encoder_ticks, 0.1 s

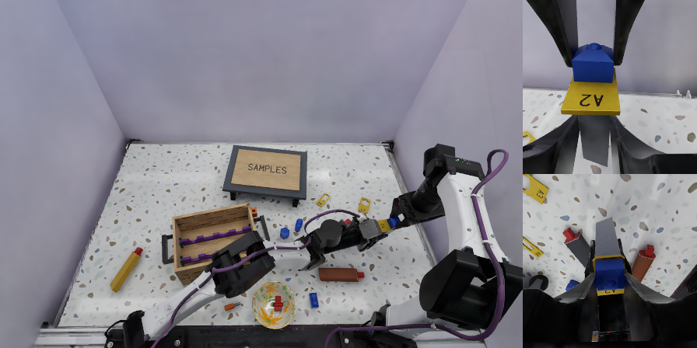R joints -19 87 83 -77 6 59, 268 -381 187, 11 -14 -98, -98 -20 -8, 28. L joints -65 154 110 53 12 7, 274 -360 121, 21 -97 15, -96 -24 -15, 28. Camera -110 21 871, 62 -2 -78, -2 -100 2
1833,3039,2997,1171,2112,2725,28,1304,3801,3296,2656,2189,2128,28

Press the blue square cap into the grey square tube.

1831,3015,2995,1172,2114,2723,0,1303,3795,3291,2663,2189,2128,0
